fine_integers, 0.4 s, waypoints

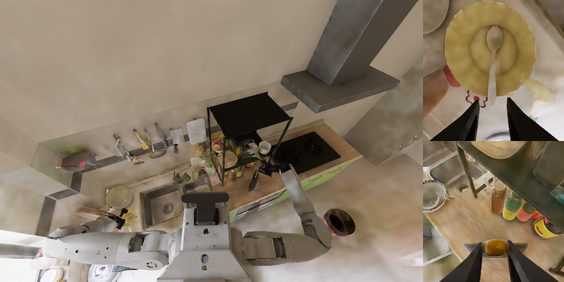R 550 -408 366, 30 66 -69, 91 -41 1, 28. L 232 732 129, 19 15 -97, -38 -90 -21, 31. Camera -57 -39 1540, 62 1 -79, -1 -100 -3
55041,-40817,36591,-21348,-13902,-9266,2811,23172,73215,12859,-28850,6071,-2302,3146

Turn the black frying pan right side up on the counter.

54730,-40616,37554,-21553,-12458,-11285,0,23139,73227,12848,-28848,6065,-2299,3200
